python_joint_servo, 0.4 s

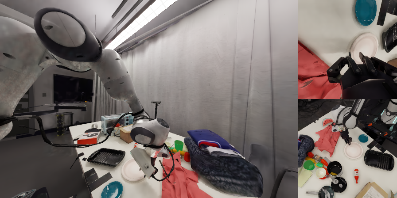R joints -14 27 1 -127 35 143 -45, 510 -64 38, -1 36 -93, -4 93 36, 38. Camera 182 -409 480, 72 69 -3, 69 -72 2
arm.servo_j([-0.240, 0.463, 0.009, -2.209, 0.607, 2.494, -0.791])
arm.gripper.move(0.038)

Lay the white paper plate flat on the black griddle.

arm.servo_j([-0.242, 0.511, 0.016, -2.184, 0.621, 2.520, -0.800])
